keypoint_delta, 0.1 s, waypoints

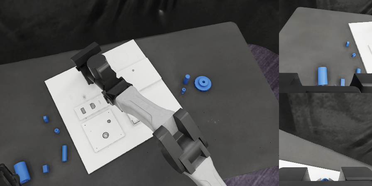R -196 748 444, -63 34 70, 74 -1 67, 13. L -332 647 44, -32 64 70, 91 0 42, 32. Camera 780, 1 91 42, 100 -1 0

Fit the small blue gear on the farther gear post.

R501505501511501509492502492 L500500500501502499501502499
